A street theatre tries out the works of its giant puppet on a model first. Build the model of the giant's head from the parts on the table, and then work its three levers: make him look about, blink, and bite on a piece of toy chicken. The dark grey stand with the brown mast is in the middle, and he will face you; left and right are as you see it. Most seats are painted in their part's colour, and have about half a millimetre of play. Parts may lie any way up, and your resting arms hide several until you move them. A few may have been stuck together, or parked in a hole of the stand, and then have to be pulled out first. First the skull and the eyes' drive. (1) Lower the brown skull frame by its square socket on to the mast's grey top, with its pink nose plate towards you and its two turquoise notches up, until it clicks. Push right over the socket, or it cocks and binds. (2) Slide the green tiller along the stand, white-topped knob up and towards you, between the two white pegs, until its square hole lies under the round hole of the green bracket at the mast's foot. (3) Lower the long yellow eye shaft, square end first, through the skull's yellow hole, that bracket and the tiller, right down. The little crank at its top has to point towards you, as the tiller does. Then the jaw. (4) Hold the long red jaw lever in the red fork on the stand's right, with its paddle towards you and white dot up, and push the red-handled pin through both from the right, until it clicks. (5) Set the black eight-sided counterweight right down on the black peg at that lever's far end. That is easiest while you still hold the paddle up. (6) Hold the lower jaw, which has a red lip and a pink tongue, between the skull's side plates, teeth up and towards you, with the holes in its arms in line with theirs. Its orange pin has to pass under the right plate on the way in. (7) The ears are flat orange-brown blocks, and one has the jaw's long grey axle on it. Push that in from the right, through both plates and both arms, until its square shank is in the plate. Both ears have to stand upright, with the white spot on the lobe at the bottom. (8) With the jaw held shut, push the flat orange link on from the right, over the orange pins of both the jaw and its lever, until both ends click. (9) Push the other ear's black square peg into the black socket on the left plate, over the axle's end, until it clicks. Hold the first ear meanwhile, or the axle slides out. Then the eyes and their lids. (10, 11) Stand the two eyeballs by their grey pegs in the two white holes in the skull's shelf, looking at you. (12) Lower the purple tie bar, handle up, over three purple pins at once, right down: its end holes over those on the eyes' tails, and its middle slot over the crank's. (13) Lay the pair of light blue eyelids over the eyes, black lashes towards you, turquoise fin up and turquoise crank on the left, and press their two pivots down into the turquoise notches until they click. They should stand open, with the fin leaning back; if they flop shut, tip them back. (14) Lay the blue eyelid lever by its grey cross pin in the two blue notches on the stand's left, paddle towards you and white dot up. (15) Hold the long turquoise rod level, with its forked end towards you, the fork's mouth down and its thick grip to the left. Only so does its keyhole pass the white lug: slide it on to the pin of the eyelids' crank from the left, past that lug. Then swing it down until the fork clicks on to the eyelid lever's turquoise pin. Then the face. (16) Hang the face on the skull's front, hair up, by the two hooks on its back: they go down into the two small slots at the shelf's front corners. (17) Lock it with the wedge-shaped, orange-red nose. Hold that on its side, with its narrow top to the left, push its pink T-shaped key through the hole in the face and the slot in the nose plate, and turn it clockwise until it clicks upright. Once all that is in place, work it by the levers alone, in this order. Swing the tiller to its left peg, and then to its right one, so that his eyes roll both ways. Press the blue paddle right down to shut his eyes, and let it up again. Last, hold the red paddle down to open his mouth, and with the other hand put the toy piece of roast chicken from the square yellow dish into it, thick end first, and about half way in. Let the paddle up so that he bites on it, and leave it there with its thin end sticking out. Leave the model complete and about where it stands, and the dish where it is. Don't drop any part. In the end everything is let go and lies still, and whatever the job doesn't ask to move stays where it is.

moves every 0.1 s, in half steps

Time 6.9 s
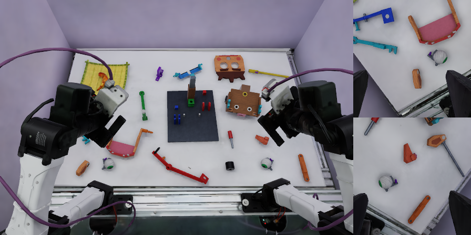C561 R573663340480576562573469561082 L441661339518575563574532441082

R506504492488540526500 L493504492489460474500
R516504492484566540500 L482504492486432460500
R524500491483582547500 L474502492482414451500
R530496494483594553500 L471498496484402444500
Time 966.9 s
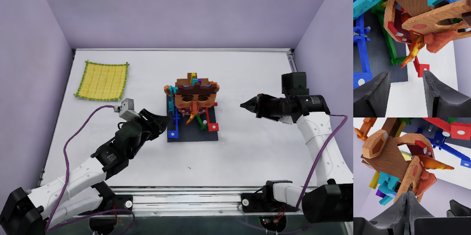C561 R557685367462581545479540411000 L485692358541527587556417499035

R493528481486498507500 L434530483454460425500
R495518487491498505500 L442532487459464432500
R498510494 L458536490465474449500
L469536492470480464500
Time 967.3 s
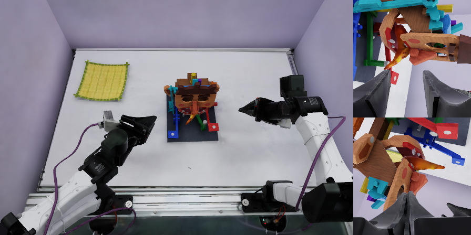C561 R556688365459582540479535409000 L476690357534524591521404517035

L485536495476490481500
L494536496481496494500
L497536497485500501500
L499534496487500505500
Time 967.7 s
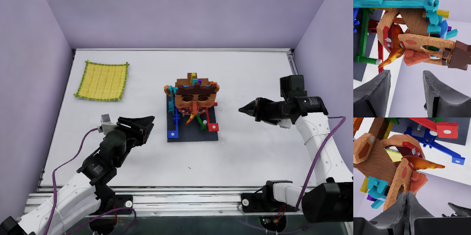C561 R556688365459582540479535409000 L475691356534525591512403522035

L499534496487500507500
L499532496490500508500
L499528498490502508500
L499524498494502506500
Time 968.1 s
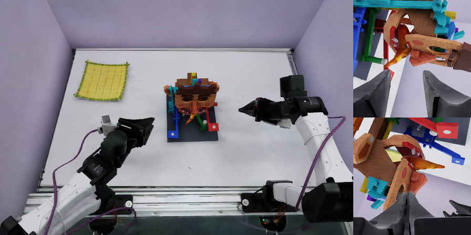C561 R556688365459582540479534409000 L475694356533529590514404526035

L500516500496502506500
L500506500
hold
L500496500
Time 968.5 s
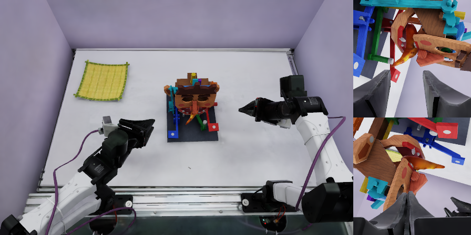C561 R556688365459582540479534409000 L475696356533531589515405528035

L499496503
L501496502
L501494502
L500494500
L500494500
